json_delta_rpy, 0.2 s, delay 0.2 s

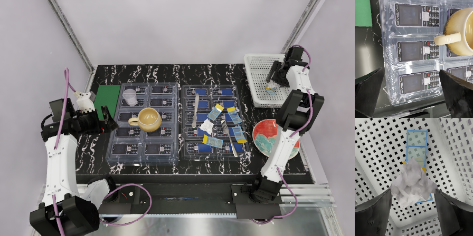R 548 -496 93, 56 -23 -79, -42 -91 -4, 62. L 242 316 180, 65 -27 -71, -4 -95 32, 84. Camera -122 9 856, 51 2 -86, 1 -100 -2

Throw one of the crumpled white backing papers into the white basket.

{"right": {"position": {"x": 0.3, "y": 0.3, "z": -6.4}, "rotation": {"roll": 0.2, "pitch": 0.5, "yaw": 0.0}, "grip": 0.69}}
